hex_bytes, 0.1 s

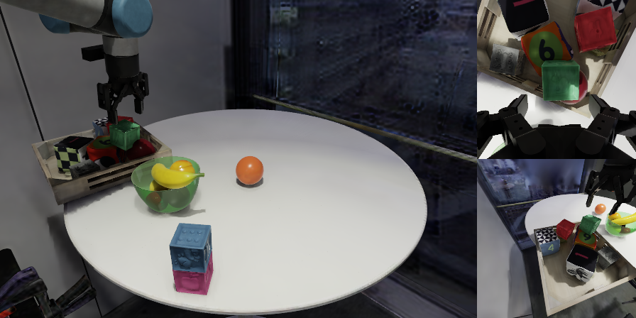R -285 297 774, -11 99 4, 48 2 88, 76. Camera 461, -1 48 88, 100 1 0

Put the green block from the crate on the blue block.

7E67F68028017F78071B0
